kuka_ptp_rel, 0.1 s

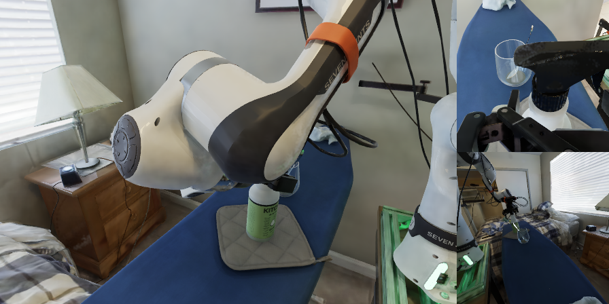R joints 14 15 30 -120 -34 74 -14, 342 126 166, -23 -85 -47, -95 29 -6, 87. Camera 200 592 437, 43 -80 -42, -88 -47 -1

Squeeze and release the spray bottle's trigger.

PTP_REL {A1 0.07, A2 -0.04, A3 -0.03, A4 0.06, A5 0.02, A6 0.00, A7 -0.04}
GRIP(86.7)
